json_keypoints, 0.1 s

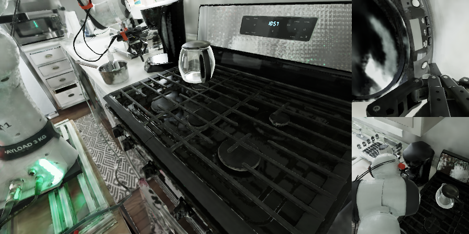R 566 443 46, 16 -10 -98, -80 57 -19, 0. Camera 128 -504 367, 43 67 -60, 78 -61 -12
{"arm": {"points": [547.6, 454.6, 163.6, 574.5, 437.1, 47.5, 558.5, 448.5, 43.8]}}

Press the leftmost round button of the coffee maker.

{"arm": {"points": [545.2, 453.1, 163.8, 571.4, 435.8, 47.6, 555.3, 447.2, 44.0]}}
